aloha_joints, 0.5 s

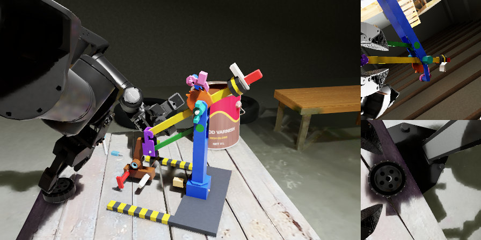R joints 91 -150 -61 -112 -21 8 53, 225 6 41, -42 26 -87, 52 86 1, 89. L joints 118 148 75 -53 128 9 -81, 500 39 180, 17 -90 40, -53 26 81, 34. Camera 424 -588 467, 16 90 -41, 99 -17 0
[2.057, 2.579, 1.310, -0.924, 2.239, 0.150, -1.418, 0.37, 1.591, -2.611, -1.073, -1.958, -0.372, 0.133, 0.919, 0.96]

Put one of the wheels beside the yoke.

[2.057, 2.579, 1.310, -0.924, 2.239, 0.150, -1.418, 0.37, 1.600, -2.624, -1.067, -1.948, -0.362, 0.126, 0.918, 0.97]
